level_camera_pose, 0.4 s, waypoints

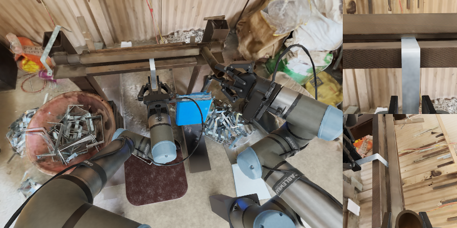R 169 442 302, -74 26 62, 3 -91 42, 32. L -36 595 361, -14 15 98, 99 0 14, 29. Camera 1286, 6 94 34, 100 -6 0
R542610325426526562503409542032 L491649340486515598599500514029

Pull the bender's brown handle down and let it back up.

R543614324426523563503408538031
